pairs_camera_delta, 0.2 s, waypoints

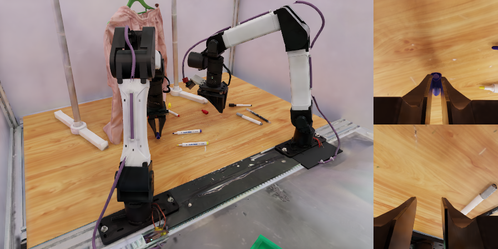R 131 -67 976, -3 85 53, 36 -49 79, 30. L -106 28 910, 0 85 53, 98 -10 15, 11. Camera 532, 0 -85 -52

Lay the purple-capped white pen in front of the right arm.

R: position x=-37 y=+17 z=-12 rotation rx=-0.5 ry=-5.4 rz=-5.5 grip=+1 | L: position x=+8 y=-25 z=-55 rotation rx=+7.5 ry=-8.2 rz=-9.8 grip=-11
